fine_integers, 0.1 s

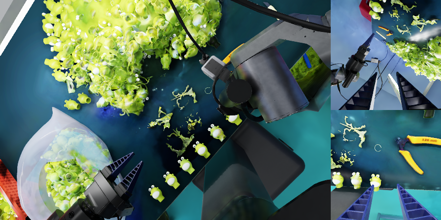R 155 -259 93, 5 15 -99, -3 -99 -16, 48. L 244 20 191, -4 -92 -38, 80 20 -57, 40. Camera 211 -233 763, 10 18 -98, -76 -62 -19
15518,-25933,9272,-29848,451,-643,4801,24367,1986,19068,10496,20254,-13868,3979

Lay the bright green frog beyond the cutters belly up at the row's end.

17548,-28498,10073,-29302,854,-1300,4834,24384,1984,19064,10501,20240,-13879,4027
